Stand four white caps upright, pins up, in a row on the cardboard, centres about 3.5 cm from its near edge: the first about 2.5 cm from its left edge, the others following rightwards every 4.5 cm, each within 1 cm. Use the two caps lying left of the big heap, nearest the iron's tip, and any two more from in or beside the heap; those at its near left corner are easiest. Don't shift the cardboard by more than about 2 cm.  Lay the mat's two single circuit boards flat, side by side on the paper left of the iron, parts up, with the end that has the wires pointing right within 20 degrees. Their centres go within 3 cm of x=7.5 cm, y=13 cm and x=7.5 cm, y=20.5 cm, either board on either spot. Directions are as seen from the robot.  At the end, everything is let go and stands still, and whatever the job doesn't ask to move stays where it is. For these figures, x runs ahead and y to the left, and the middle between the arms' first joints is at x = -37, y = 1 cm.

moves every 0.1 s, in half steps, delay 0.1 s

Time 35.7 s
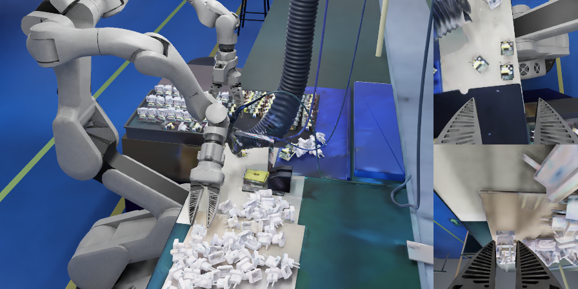C529 R485759603484565425598499479042e450649643 L506741751499600492405501530119e454617811

R504460528
R508452507509512496500
R510448488518524490500
R509464463520526490500
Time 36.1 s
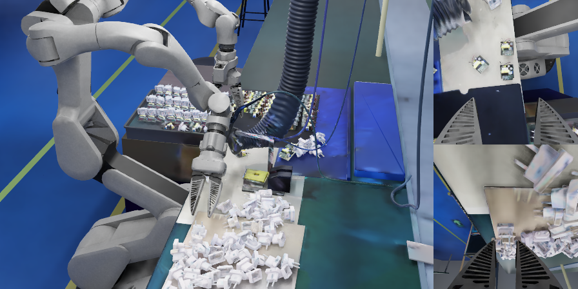C529 R486752605482568429596499474042e451642643 L506741751499600492405501530119e454617811

R504488458517520492500e491462455
R501500463513516495500e491476467
R506496470509512496500
R502498479506508499500
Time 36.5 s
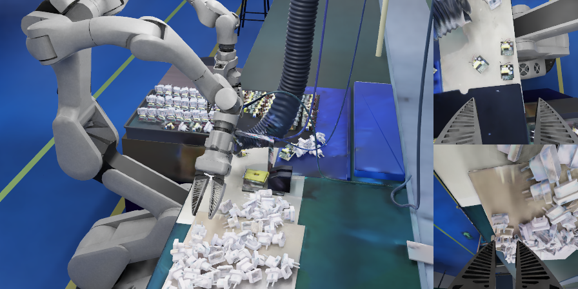C529 R487749598476576440592498460042e449635633 L506741751499600492405501530119e454617811

R496506489506510499500
R494512493508510498500
R492516493508510498500
R493516497508510498500
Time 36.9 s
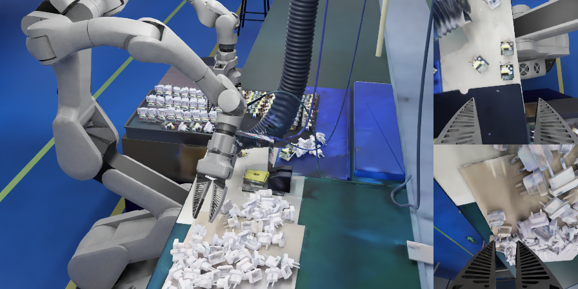C529 R487750595474579444589498455042e448635630 L506741751499600492405501530119e454617811

R494516501508510498500
R493516504508508498500
R493516504506508501500
R496512503506506501500
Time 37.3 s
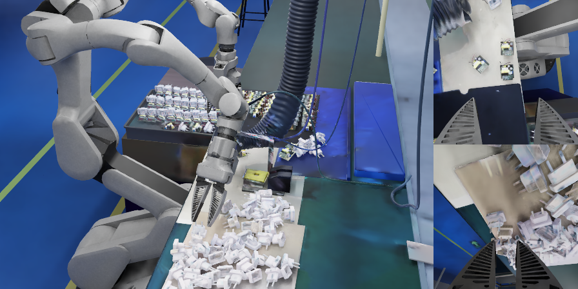C529 R486752594471581449586499449042e447637628 L506741751499600492405501530119e454617811

R496508503
R496504501
R496504503
R496504503
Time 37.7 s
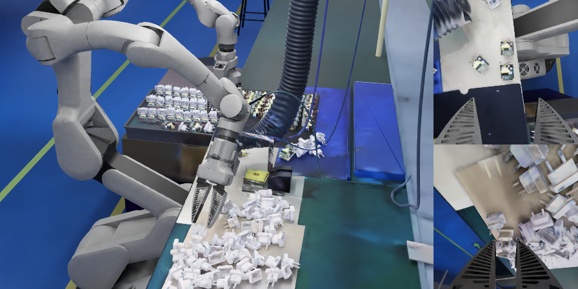C529 R486752594471582451586500448042e447638627 L506741751499600492405501530119e454617811

R496502503
R498502502
R498502502
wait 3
R495514495
R489528488500498498500
R488536482
R486534480498498500500
R489526484
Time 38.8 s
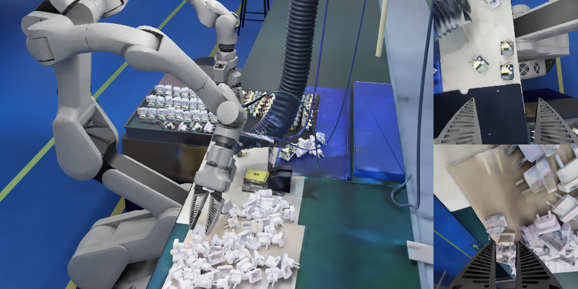C529 R484758592472582451586499450042e447640625 L506741751499600492405501530119e454617811

R493520485
R497512486500500500493
R498508490500500500493
R501504494498500498486
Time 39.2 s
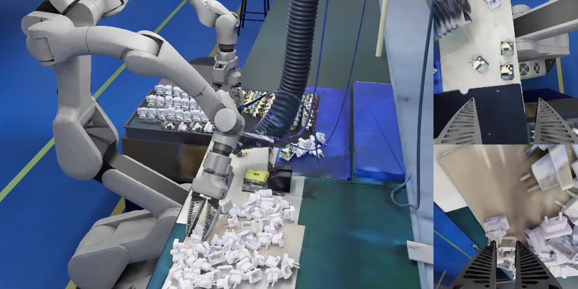C529 R482762590471582451586500450037e446642624 L506741751499600492405501530119e454617811

R503502493498500498486
R503490495498500498486
R504480497498498500493
R506462499498500500493
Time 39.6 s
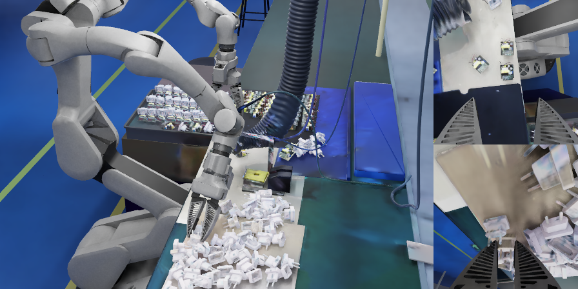C529 R482762590471582451586500450034e446642624 L506741751499600492405501530119e454617811

R508448498498500498493
R507464496
R505482493
R501492494
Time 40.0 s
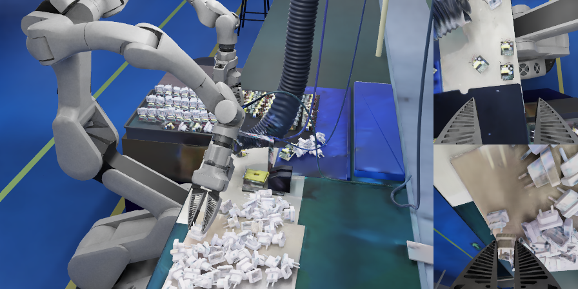C529 R483756591472582450587500450034e446637624 L506741751499600492405501530119e454617811

R501494494
R503494493
R503494493
R501496496
R501496496
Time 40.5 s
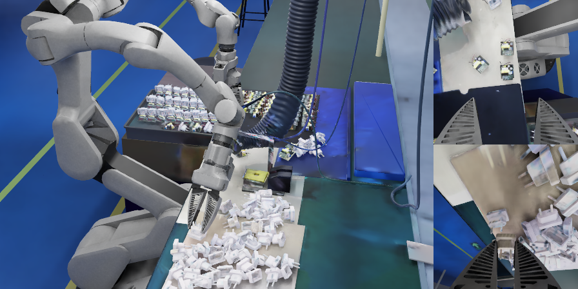C529 R483755591472582450587499450034e446637623 L506741751499600492405501530119e454617811

hold
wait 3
R500490500504488499490
R500478500506476501490
R497470505506470501490
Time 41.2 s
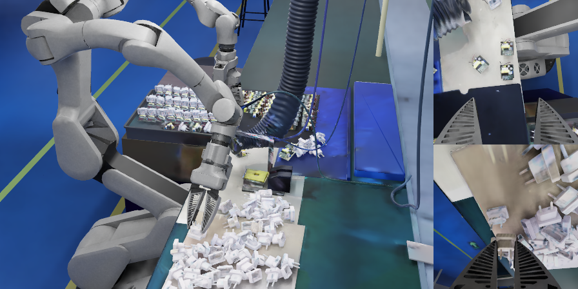C529 R482754590474582449589500454034e445633622 L506741751499600492405501530119e454617811

R495466505506468499490
R495496503504470499490
R500522502504472499490
R499528504504480499490
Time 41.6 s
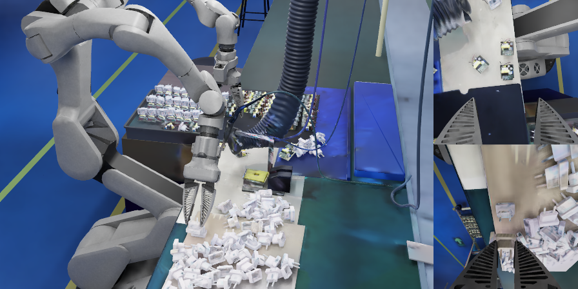C529 R481751590485584447597501474034e441623617 L506741751499600492405501530119e454617811

R501524504502492500490
R503522504
R503524504e501526494
R503520504e500524492
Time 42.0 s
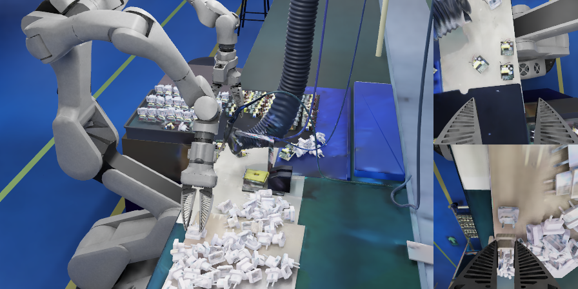C529 R481755590488584447598501479034e440625615 L506741751499600492405501530119e454617811

R499518504
R501516506
R503514505
R505512505
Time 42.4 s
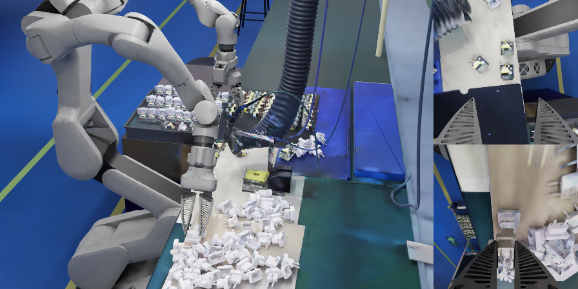C529 R480758590488584447598501479034e441628614 L506741751499600492405501530119e454617811

R507512505
R507508505
R508504507
R508502507
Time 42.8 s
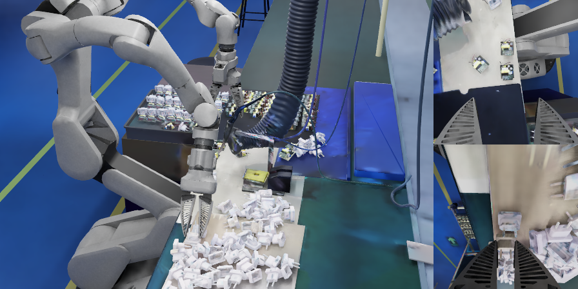C529 R480760590488584447598501479034e441629614 L506741751499600492405501530119e454617811

R508502507
R507502505
R507502505
R505500503
hold
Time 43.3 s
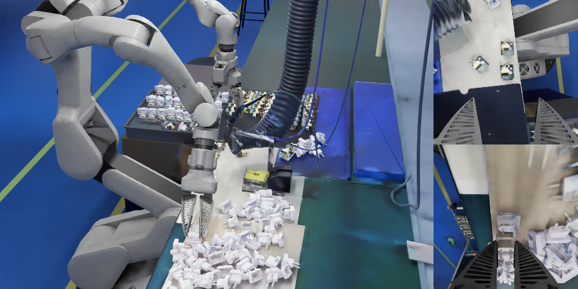C529 R481760590488584447598501479034e441630615 L506741751499600492405501530119e454617811

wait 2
R503504504
R507508505
R505508503
R500508502
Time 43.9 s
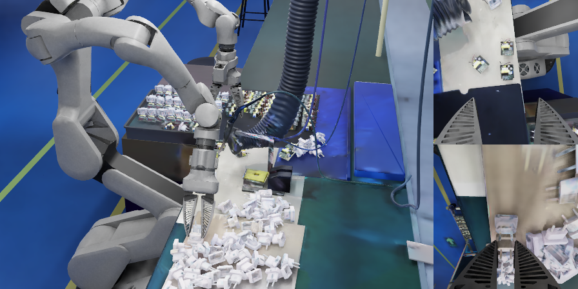C529 R482761591489584447598500480034e441631615 L506741751499600492405501530119e454617811

R498506502
R498504502
hold
hold
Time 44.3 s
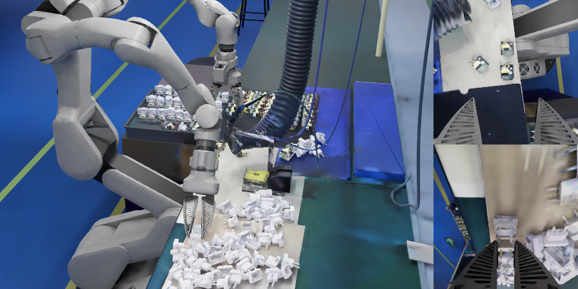C529 R482761591489584447598500480034e441631615 L506741751499600492405501530119e454617811

R498502502500500500514
R498502502500500500509
R498500500500500500506
hold
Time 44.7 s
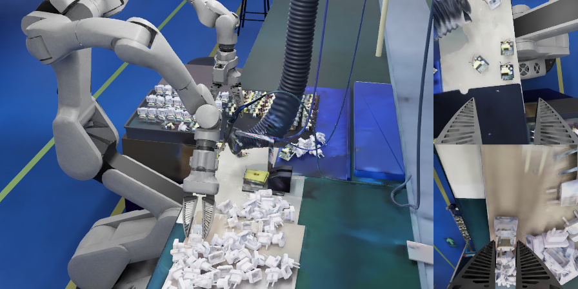C529 R482762591489584447598500480042e442631615 L506741751499600492405501530119e454617811

R501488504
R502478510
R504464518
R503456524
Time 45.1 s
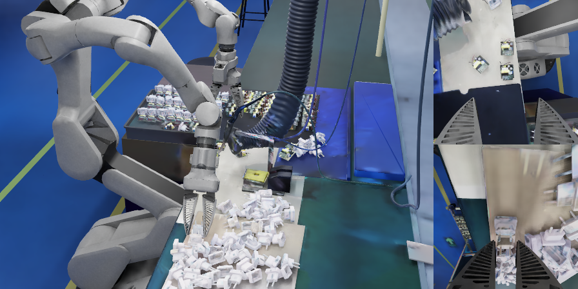C529 R483758593489584447598500480042e441628615 L506741751499600492405501530119e454617811

R506452538516500501511
R508450549531498502511
R514452558539498502507
R515456560539496500500
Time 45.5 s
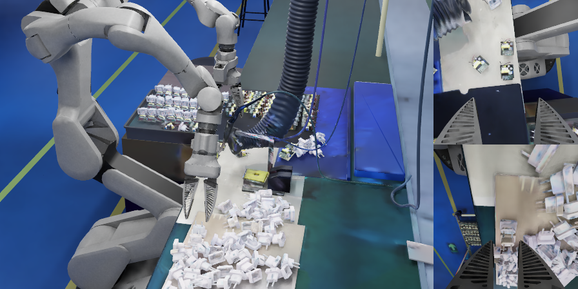C529 R483750603487592462598506482052e436620611 L506741751499600492405501530119e454617811

R515460562538496498500
R514462567541498500500e455494450
R514468567541496500500e460510453
R511476565538498498500
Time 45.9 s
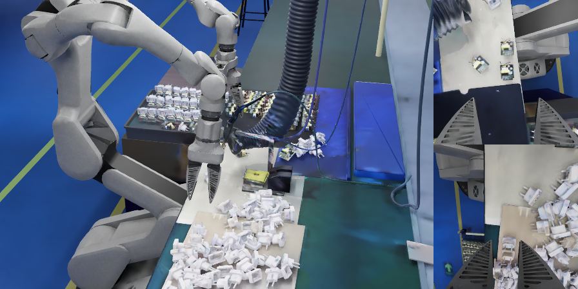C529 R485744615488598485599510486052e429617604 L506741751499600492405501530119e454617811

R512482569538498498500
R513486573540498498500
R509498574540496498500
R507506572540496498500
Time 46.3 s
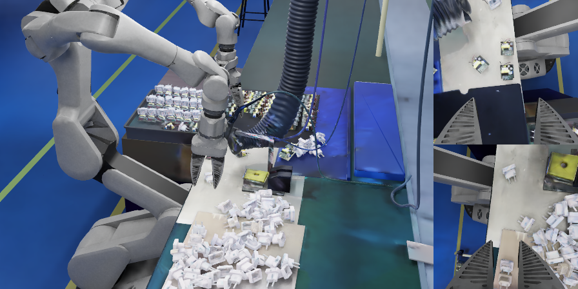C529 R489740630490599512599511492052e424621597 L506741751499600492405501530119e454617811

R505514573540498498500
R504520571538498498500
R504528569538498498500
R504534567540498498500
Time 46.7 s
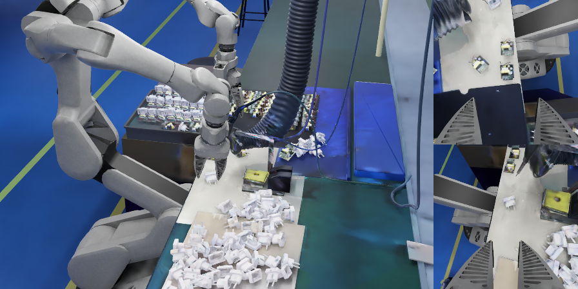C529 R491742644492592538599510497052e422631594 L506741751499600492405501530119e454617811

R501538565540498498500
R500536561536498497500
R496526538522498499500
R496524529518498498500
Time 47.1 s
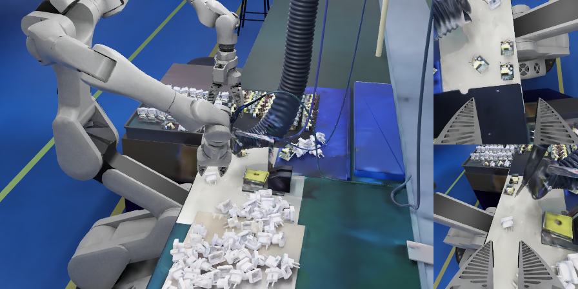C529 R493748657494579561600507501052e422645593 L506741751499600492405501530119e454617811

R501520535520500498500
R497522533520500498500
R496518527516498499500
R496512519512498500500
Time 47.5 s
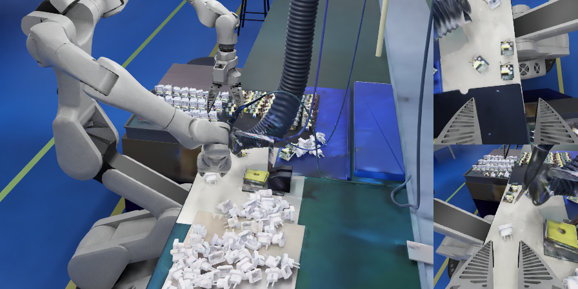C529 R493751663495572569600505502052e422653594 L506741751499600492405501530119e454617811

R497512515512500500500
R499510513512500498500
R496512511512500498500
R496508511512500500500
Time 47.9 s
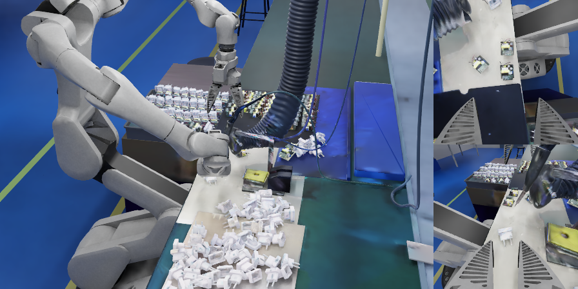C529 R494753665496567575600503503052e422659596 L506741751499600492405501530119e454617811

R496510509510498500500
R498510509510498498500
R496510511510500498500
R495508507506500499500
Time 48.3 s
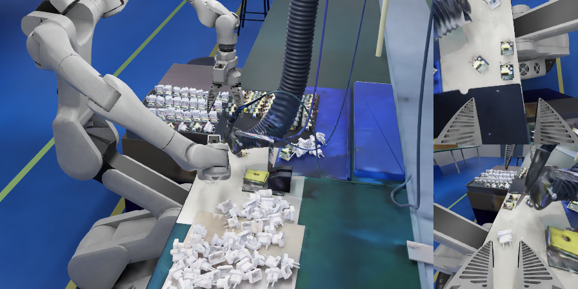C529 R494755667497561579600501503052e422665598 L506741751499600492405501530119e454617811

R496502503
hold
R500496502
R500496502
R500496502
hold
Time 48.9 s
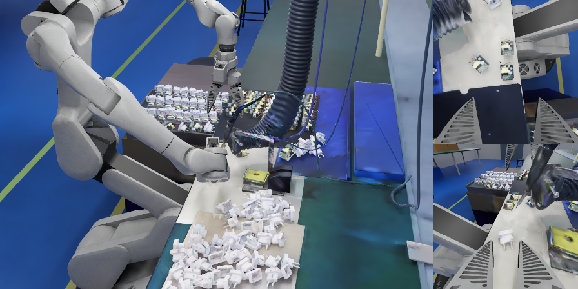C529 R493755667496560580600501504052e422667599 L506741751499600492405501530119e454617811

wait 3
R500514512
R499530527502500500500
R498538537
R496538540
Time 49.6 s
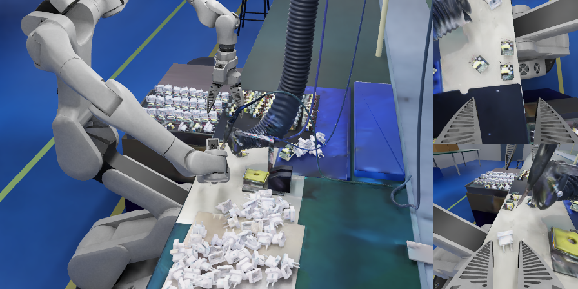C529 R493758671497559581600501504052e422669600 L506741751499600492405501530119e454617811

R498528529
R496522519
R497514513500500500493
R498510509500500500493
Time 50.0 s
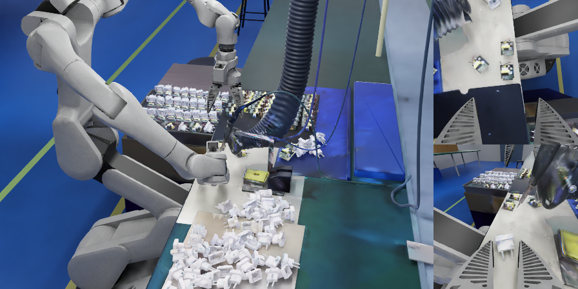C529 R493762676497559581600501503051e423671602 L506741751499600492405501530119e454617811

R497508505500498500486
R498504502500498500486
R498504500500500500486
R498504500500500502486
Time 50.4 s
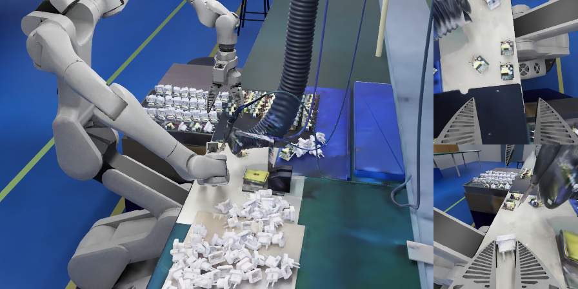C529 R493763677496558581600500504038e424672603 L506741751499600492405501530119e454617811

R498492498500500502493
R499482494498500500493
R501466487498500500493
R502458481
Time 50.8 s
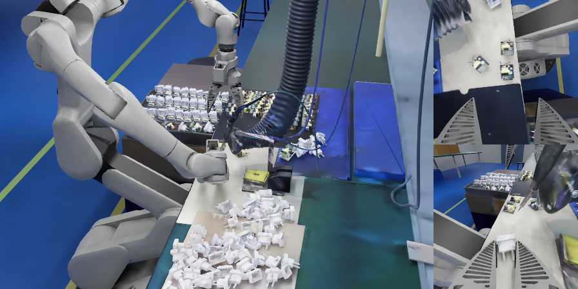C529 R493760678496558582600501504038e423671602 L506741751499600492405501530119e454617811

R501474485
R500494490
R496506493
R495506495
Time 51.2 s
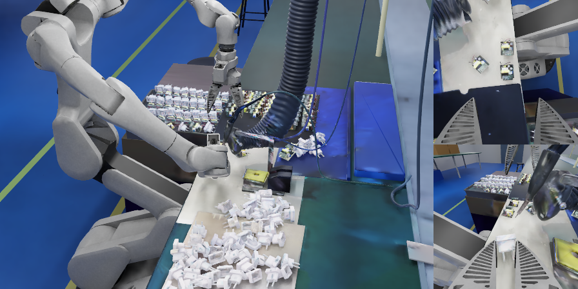C529 R494755676496558582600500504038e423667600 L506741751499600492405501530119e454617811

R495506495
R496506493
R499504494
R499504496
hold
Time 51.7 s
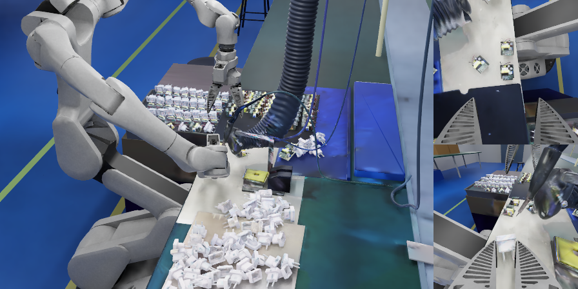C529 R493756676496558581600501504038e422665599 L506741751499600492405501530119e454617811

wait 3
R500488498486502491490
R499478494472502483490
R512452477469502478490
R512454461467502478490
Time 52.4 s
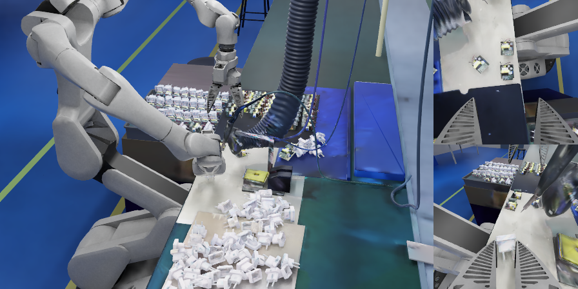C529 R491756674500569572600496504038e420655594 L506741751499600492405501530119e454617811

R509464453467502478490
R508470451465502479490
R506474450465500481490
R506476450465500481490e468458484
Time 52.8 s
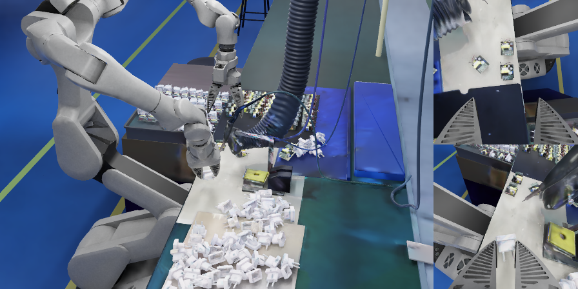C529 R490753663510584553598484506038e413639588 L506741751499600492405501530119e454617811

R506478450466500483490e473468489
R502482453466500483490
R502484453464498485490
R500484451462498485490
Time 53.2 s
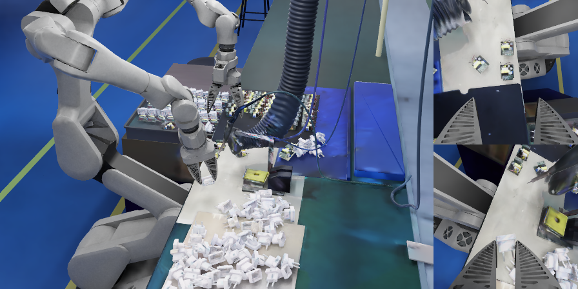C529 R490751650521594526596475513038e410630587 L506741751499600492405501530119e454617811

R500486451462496485490
R496488452461496488490
R496490452461496490490
R496492450461496490490e538486525
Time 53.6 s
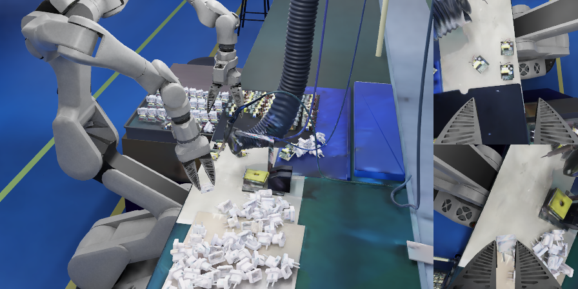C529 R489750639529596500593472522038e414624590 L506741751499600492405501530119e454617811

R495494448461496492490e545496529
R493498455461498492490
R493500457462496494490
R487504456460496496490
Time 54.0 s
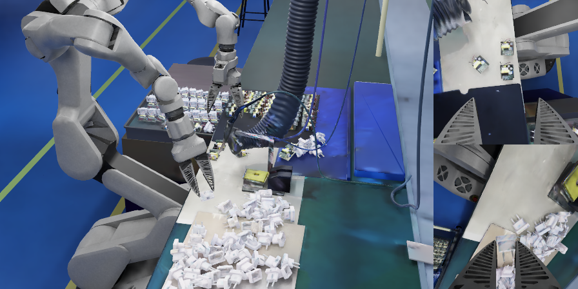C529 R489749628534591477592473530038e422622596 L506741751499600492405501530119e454617811

R489506457460498496490
R487512458461498498490
R488522464463498499490
R492526473467498499490
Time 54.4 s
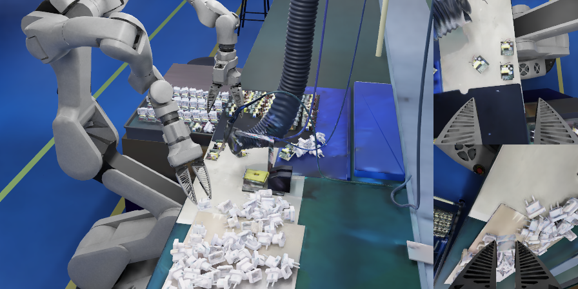C529 R486750617536580453591480536038e436627608 L506741751499600492405501530119e454617811

R504518481473496497490e564502622
R507520492483496497490e539508580
R508524509
R499526506
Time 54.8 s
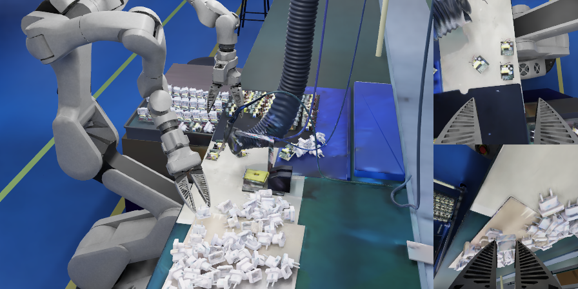C529 R487753613538572442590484540038e446628626 L506741751499600492405501530119e454617811

R495524503
R495520505e507492525
R495518505e508484531
R506512511
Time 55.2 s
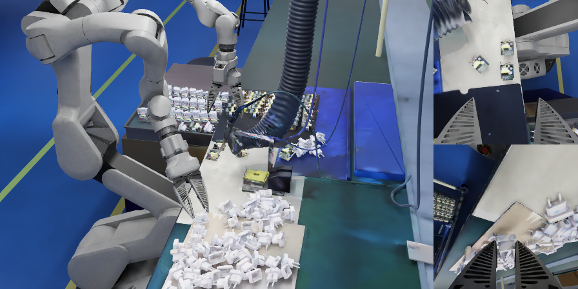C529 R486757612537572442591485540038e447629629 L506741751499600492405501530119e454617811

R504512507
R499514504e505490523
R495512503e505488523
R504504511
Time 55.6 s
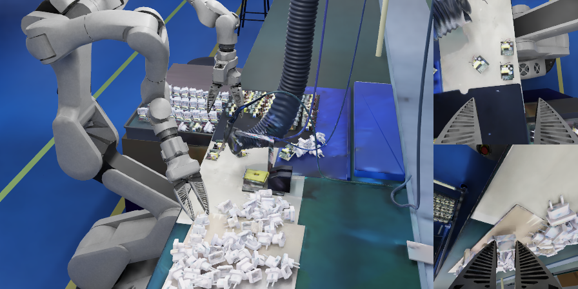C529 R486759612538572442590485540038e448629632 L506741751499600492405501530119e454617811

R501502506
R499504504
R499504504
R497504505
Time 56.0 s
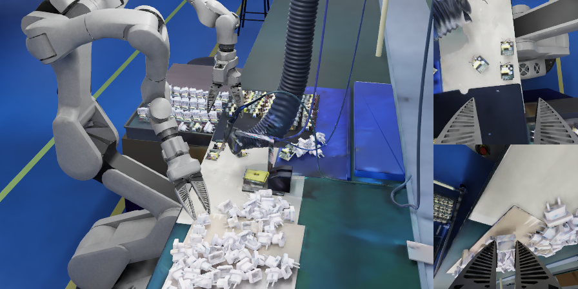C529 R486759613538572442590485540037e448628633 L506741751499600492405501530119e454617811

R498502502
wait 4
R500502500
R502506502
R502508502e504490528
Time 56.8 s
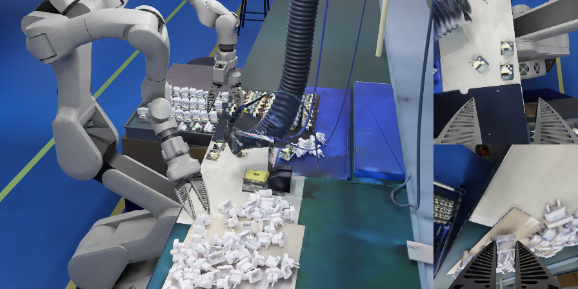C529 R487759613538572442590484540037e449628634 L506741751499600492405501530119e454617811

R498512500e505486534
R508504507
R505500503
hold
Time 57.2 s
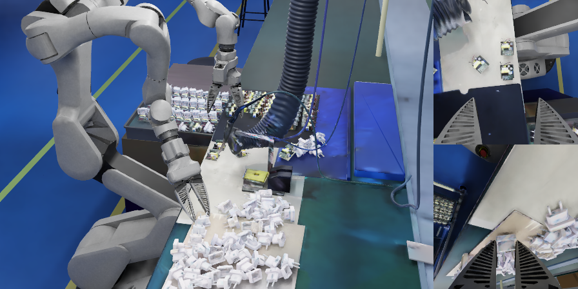C529 R486761613538572442590485540037e449627638 L506741751499600492405501530119e454617811

hold
R500498500500500500514
R500500500500500500510
R500500500500500500506
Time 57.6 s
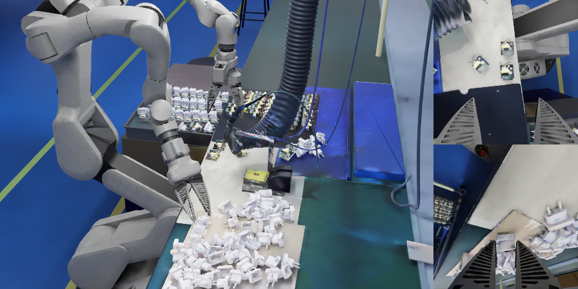C529 R487761613538572442590485540046e449626638 L506741751499600492405501530119e454617811

Re500492510
R495492505e499482516
R497478515
R492468522
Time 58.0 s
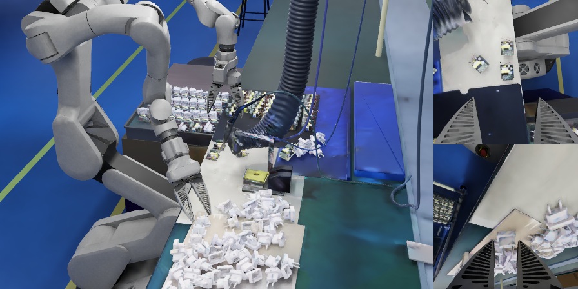C529 R486760613537572442591485539046e449625640 L506741751499600492405501530119e454617811

R492462528
R498458541496488501500
R506460558492476502500e497466556
R505472546494480501500e496474550
